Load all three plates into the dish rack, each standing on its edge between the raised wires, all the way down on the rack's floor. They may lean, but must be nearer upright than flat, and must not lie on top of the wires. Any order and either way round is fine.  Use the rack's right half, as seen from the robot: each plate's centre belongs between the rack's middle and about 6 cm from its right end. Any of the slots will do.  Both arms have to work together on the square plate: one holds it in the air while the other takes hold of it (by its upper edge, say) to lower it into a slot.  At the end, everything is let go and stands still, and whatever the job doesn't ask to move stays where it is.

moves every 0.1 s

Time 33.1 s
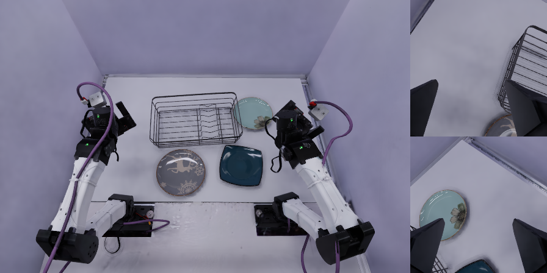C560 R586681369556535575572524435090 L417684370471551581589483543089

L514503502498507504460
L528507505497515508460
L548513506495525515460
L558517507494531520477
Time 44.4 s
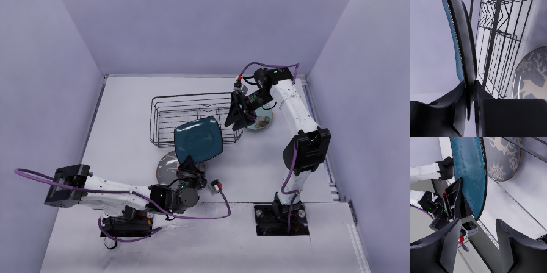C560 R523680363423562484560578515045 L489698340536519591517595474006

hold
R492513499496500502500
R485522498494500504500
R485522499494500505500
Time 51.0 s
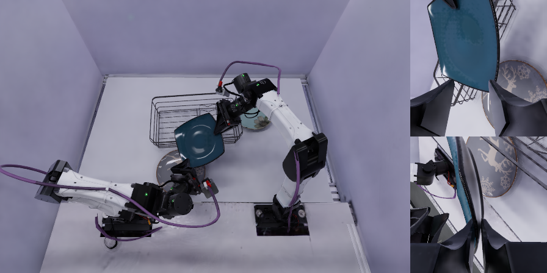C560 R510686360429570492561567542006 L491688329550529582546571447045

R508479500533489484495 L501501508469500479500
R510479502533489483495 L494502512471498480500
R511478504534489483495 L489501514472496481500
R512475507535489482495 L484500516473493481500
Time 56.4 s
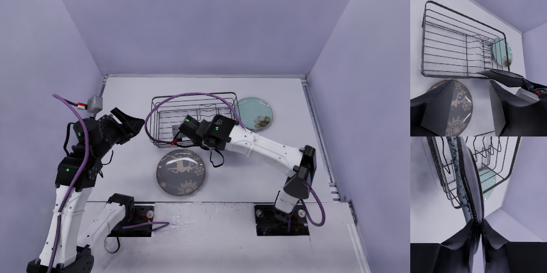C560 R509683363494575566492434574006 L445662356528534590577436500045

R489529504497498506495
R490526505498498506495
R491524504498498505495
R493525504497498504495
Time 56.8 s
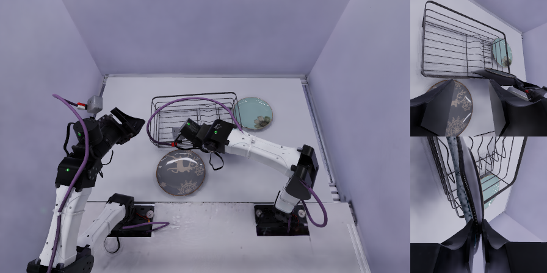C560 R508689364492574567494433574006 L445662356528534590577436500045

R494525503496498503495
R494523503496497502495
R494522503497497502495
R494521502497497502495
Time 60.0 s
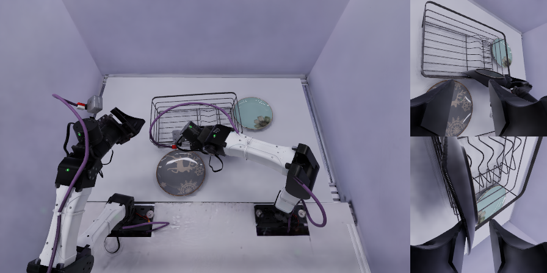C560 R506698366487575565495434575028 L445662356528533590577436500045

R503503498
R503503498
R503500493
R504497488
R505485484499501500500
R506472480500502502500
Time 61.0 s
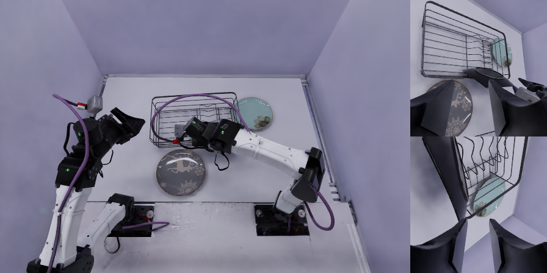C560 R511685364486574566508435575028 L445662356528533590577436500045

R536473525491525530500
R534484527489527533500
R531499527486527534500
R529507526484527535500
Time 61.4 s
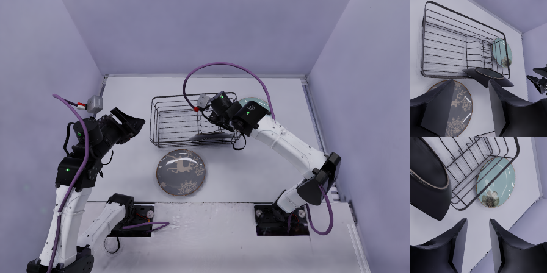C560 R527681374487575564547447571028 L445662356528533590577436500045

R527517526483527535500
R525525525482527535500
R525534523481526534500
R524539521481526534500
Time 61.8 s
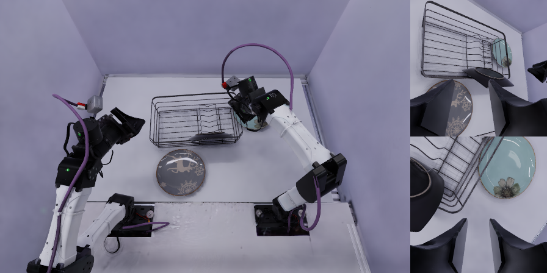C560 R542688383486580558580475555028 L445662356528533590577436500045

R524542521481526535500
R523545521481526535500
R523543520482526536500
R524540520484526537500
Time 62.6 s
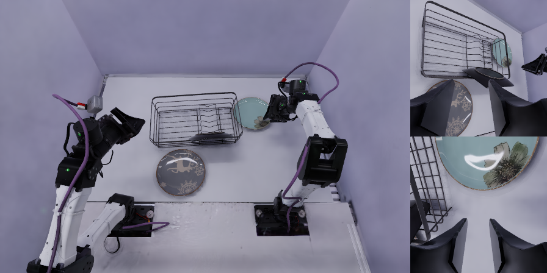C560 R570711393471583547594534497028 L445662356528533590577436500045

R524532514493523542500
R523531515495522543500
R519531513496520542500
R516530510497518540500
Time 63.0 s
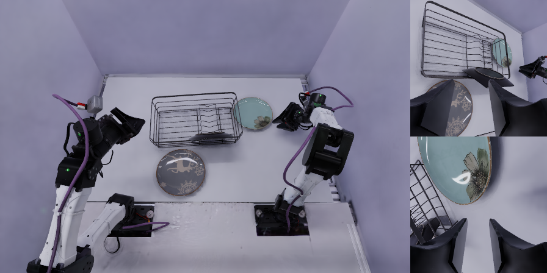C560 R584726395457574551568564465028 L445662356528533590577436500045

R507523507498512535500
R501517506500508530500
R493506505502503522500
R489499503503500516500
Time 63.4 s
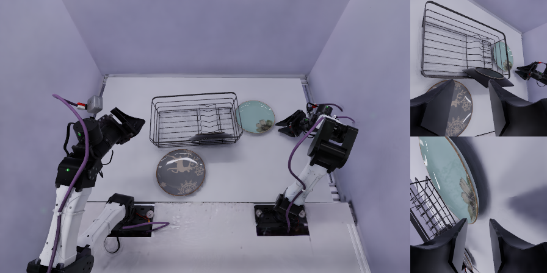C560 R588733396449566555548575455028 L445662356528533590577436500045

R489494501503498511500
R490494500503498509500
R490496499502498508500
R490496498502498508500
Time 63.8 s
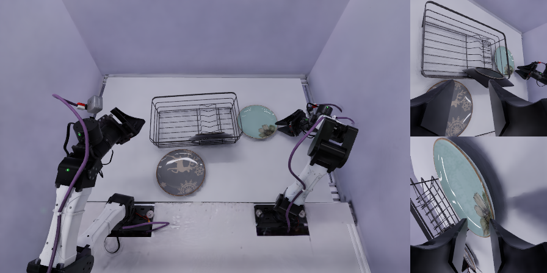C560 R587732397447563557546578456028 L445662356528533590577436500045

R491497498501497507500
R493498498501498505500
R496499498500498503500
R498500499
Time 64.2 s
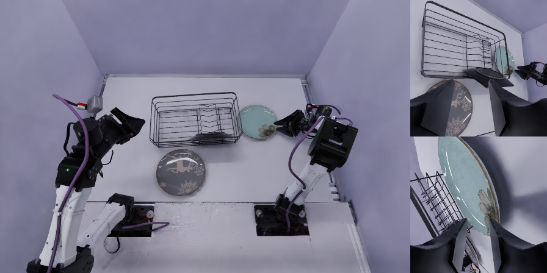C560 R586732397443560556542580458028 L445662356528533590577436500045

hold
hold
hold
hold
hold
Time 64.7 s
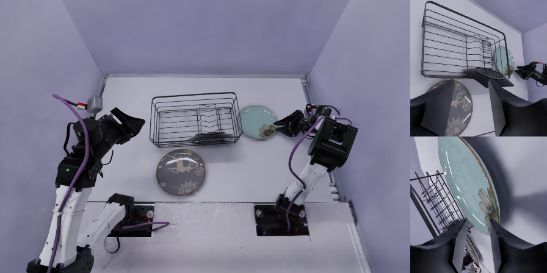C560 R585732396442559556541581458028 L445662356528533590577436500045

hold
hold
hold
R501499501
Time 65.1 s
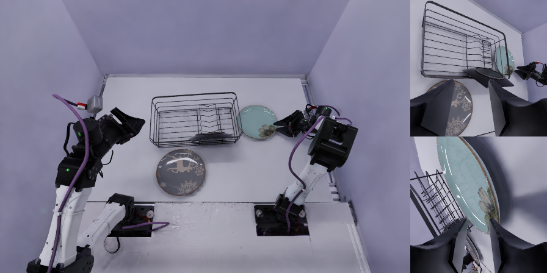C560 R585732396442559555541580457028 L445662356528533590577436500045

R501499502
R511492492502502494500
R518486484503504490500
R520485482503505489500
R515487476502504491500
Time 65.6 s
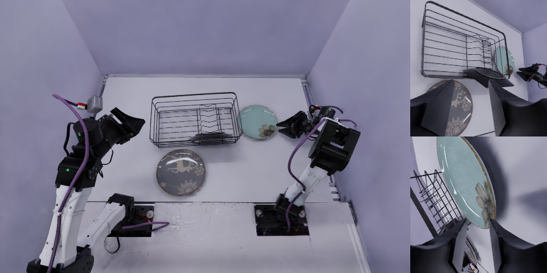C560 R589729393446561558544579458028 L445662356528533590577436500045

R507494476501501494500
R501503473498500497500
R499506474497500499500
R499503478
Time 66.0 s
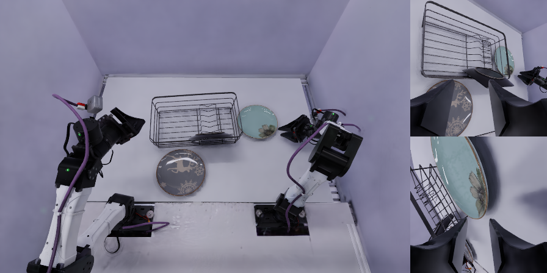C560 R589730388447563557546578457028 L445662356528533590577436500045

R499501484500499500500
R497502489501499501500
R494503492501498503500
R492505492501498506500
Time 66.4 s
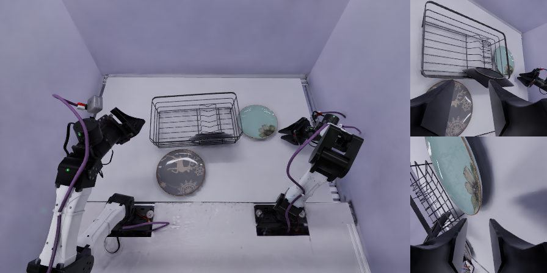C560 R589731385447563556546578457028 L445662356528533590577436500045

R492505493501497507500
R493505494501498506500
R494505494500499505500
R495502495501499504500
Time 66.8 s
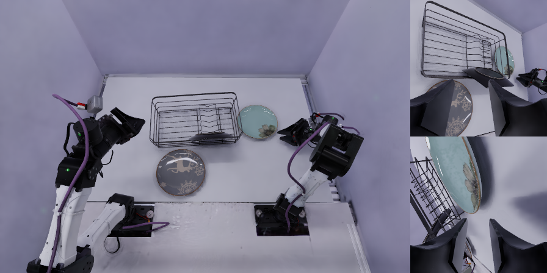C560 R588732384444561556544579458028 L445662356528533590577436500045

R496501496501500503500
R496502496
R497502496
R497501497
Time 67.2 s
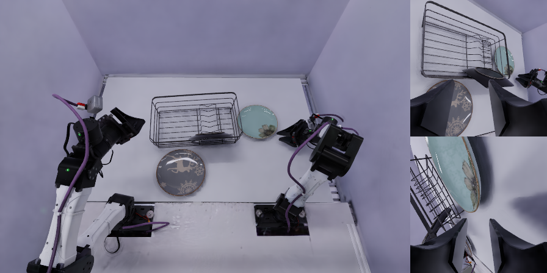C560 R587733383443560555543580458028 L445662356528533590577436500045

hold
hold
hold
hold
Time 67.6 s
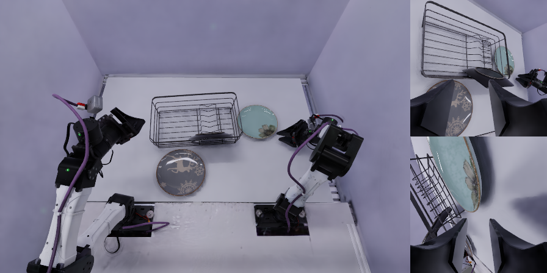C560 R587732383442559556542581459028 L445662356528533590577436500045

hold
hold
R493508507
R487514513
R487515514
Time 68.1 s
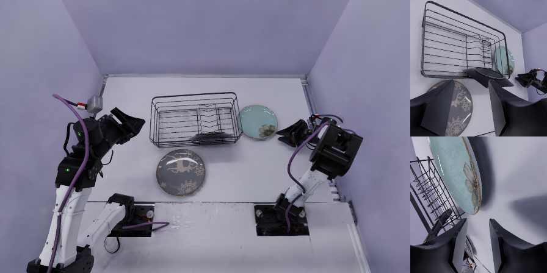C560 R586734385442558557541581459028 L445662356528533590577436500045

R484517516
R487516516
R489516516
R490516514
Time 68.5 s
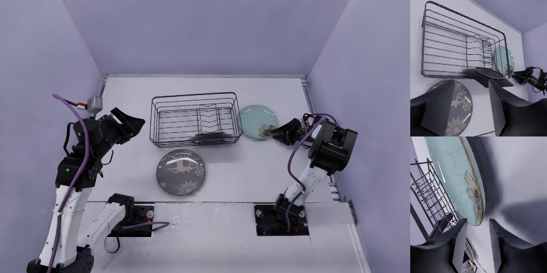C560 R582737389440557557540582460028 L445662356528533590577436500045

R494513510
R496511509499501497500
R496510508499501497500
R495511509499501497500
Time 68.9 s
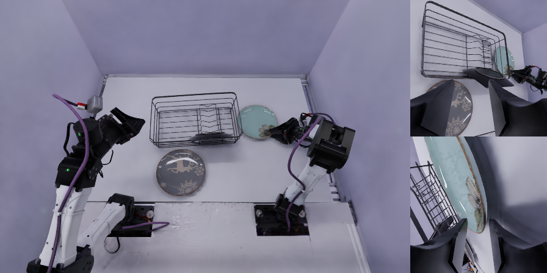C560 R580738391440556557540583460028 L445662356527533590577436500045

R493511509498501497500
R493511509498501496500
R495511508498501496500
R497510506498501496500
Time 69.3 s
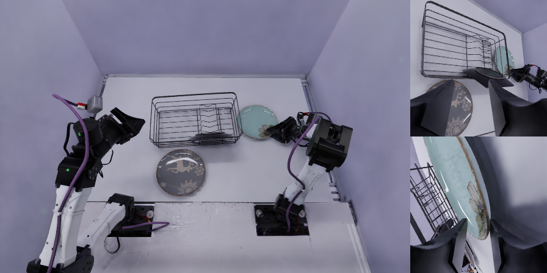C560 R578739392440556557540583460028 L445662356527533590577436500045

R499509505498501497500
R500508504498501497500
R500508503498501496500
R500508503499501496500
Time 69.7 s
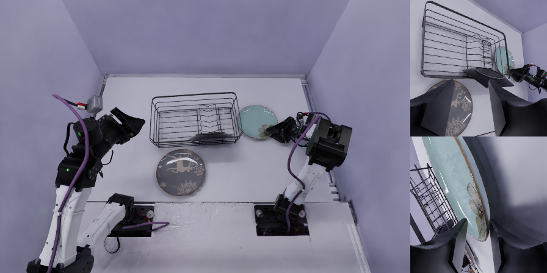C560 R578739393440556557540583460028 L445662356527533590577436500045

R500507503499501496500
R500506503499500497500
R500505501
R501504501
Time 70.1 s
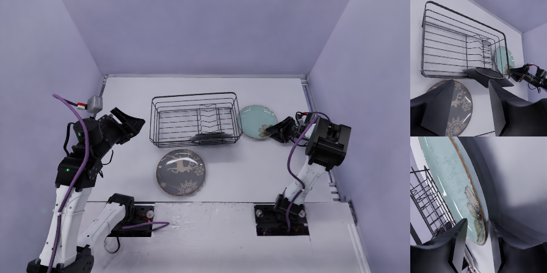C560 R577740393442558557541582459028 L445662356527533590577436500045

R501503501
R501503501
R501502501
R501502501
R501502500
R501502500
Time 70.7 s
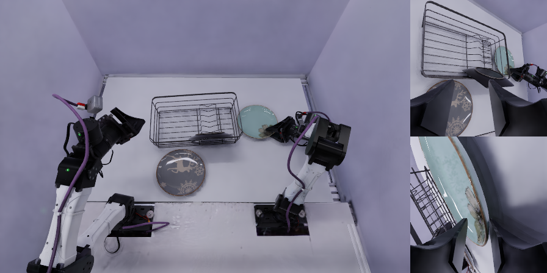C560 R577740394441558557541582459028 L445662356527533590577436500045

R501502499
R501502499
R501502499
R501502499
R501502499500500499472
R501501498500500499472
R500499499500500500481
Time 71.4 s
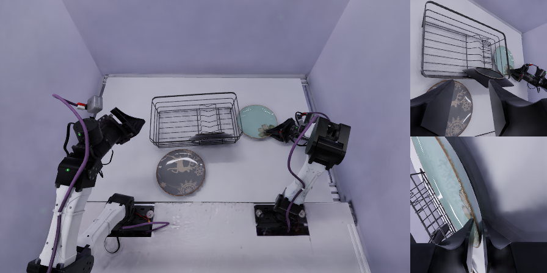C560 R578742394443560556542580458009 L445662356527533590577436500045

R499495499501500501492
R499496499501500501492
R499496499501500501492
R499496499
R499496499
R504488499
R508480499
R515467499501500500492
R520456501501499499492
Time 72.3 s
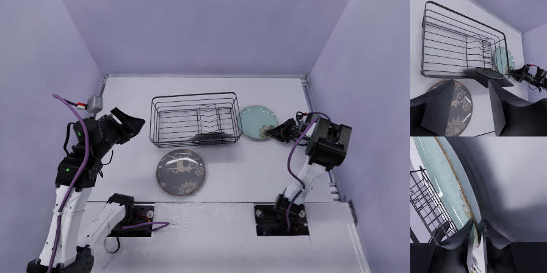C560 R579740392442561554542579456008 L445662356527533590577436500045

R525448507504499494492
R526444510506498490493
R522445511507497484494
R518443513510495480494
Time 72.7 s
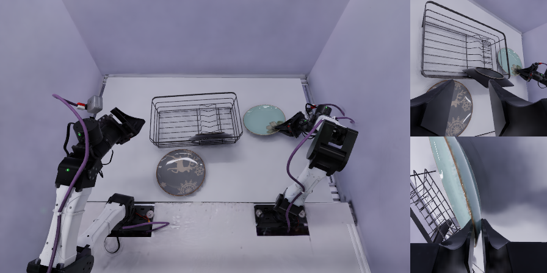C560 R587730393450569553552573455007 L445662356527533590577436500045

R514441516512493475494
R511439517514491471494
R505440518515489469494
R503442516514488468494
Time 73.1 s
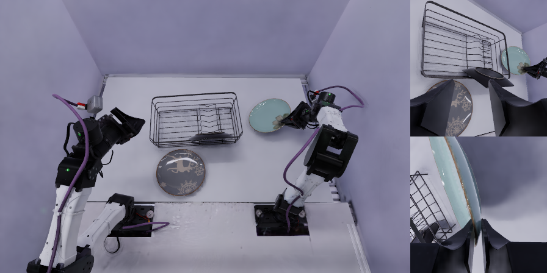C560 R591720395467578553574556464007 L445662356527533590577436500045

R502443515514487467494
R503442515514487466494
R501440515515486466494
R500438515516486466494
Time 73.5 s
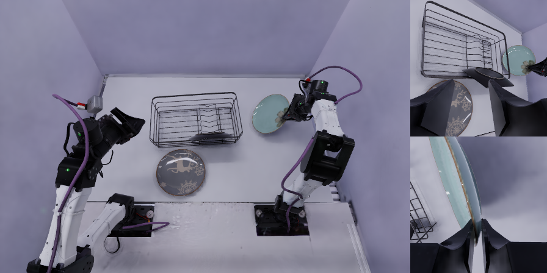C560 R590711396484584551593530478007 L445662356527533590577436500045

R498435515516485466494
R497433516517485466494
R495431516518485466494
R493429515518485467494
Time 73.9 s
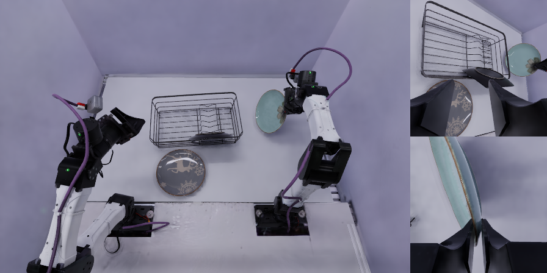C560 R586701396501585553600500498007 L445662356527533590577436500045

R490426514519485467494
R488423514520485467494
R484421513521484468494
R482419511522484468494
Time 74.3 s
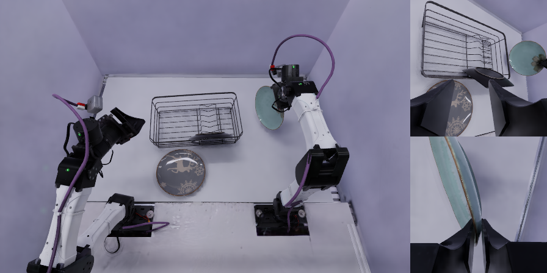C560 R579690396513580559594471519007 L445662356527533590577436500045

R478417510523484469494
R474415509524484470494
R467415506525483472494
R463415504525483473494
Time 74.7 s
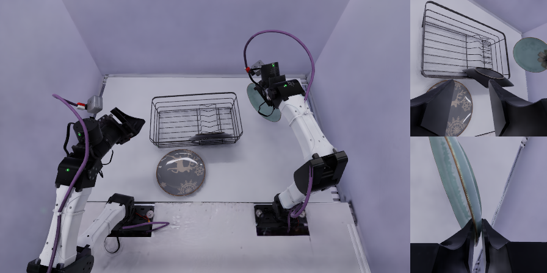C560 R567677396518570569574444538007 L445662356527533590577436500045

R457419501525482476494
R453422499525482478494
R450431497524482481494
R447436495523482483494
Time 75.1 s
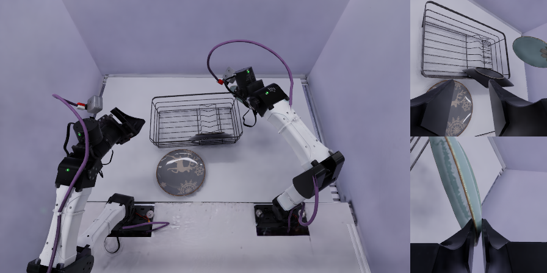C560 R549669393513562578545426551007 L445662356527533590577436500045

R446445495521483487494
R444452496520484489494
R445464497518485491494
R445475498515487492494
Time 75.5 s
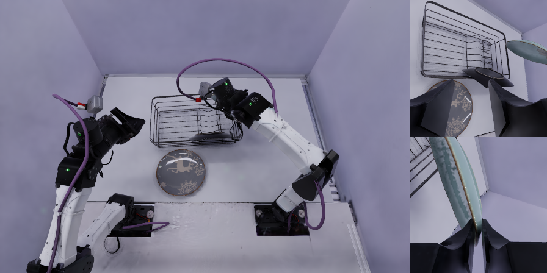C560 R532665388503557582520419555007 L445662356527533590577436500045

R449485499512489493494
R452492498511490493494
R459493499510492495494
R465492499510494496494
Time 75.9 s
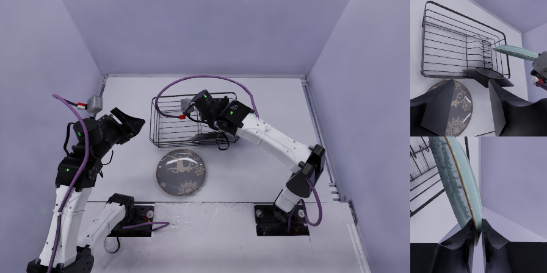C560 R515670383494558581497419558007 L445662356527533590577436500045

R474490501510497498494
R481490503510500499494
R489485506510502502494
R495481509511504504494
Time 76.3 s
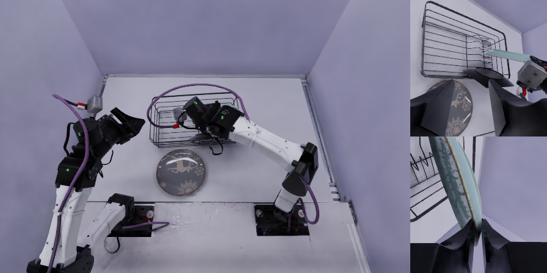C560 R510674381492560580488420559007 L445662356527533590577436500045

R498479510511505505494
R498478510511506506494
R498478510511506506494
R498478510511506506494
